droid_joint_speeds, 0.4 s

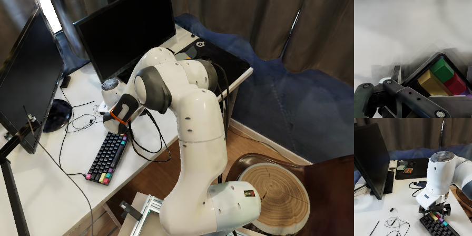R joints 32 41 22 -115 -33 150 -65, 481 -325 0, -1 0 -100, -81 59 1, 88. Camera 0 207 1044, 22 -55 -81, -93 -36 -1

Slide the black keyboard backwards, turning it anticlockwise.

[0.04, 0.06, 0.03, 0.10, -0.02, -0.06, -0.09, 0.00]
